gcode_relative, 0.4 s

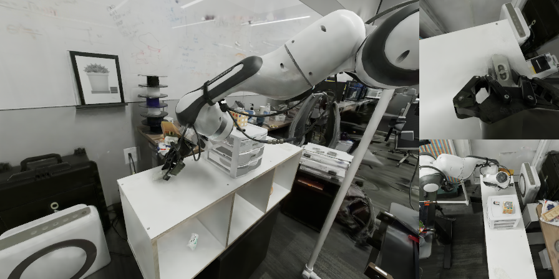R 782 292 314, 22 48 -85, 94 -33 6, 55. Camera 267 523 687, 70 -60 -38, -63 -77 6

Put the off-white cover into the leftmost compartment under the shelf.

G91 G1 X0.0 Y0.0 Z0.0 A-0.3 B0.2 C-0.1 S0.0
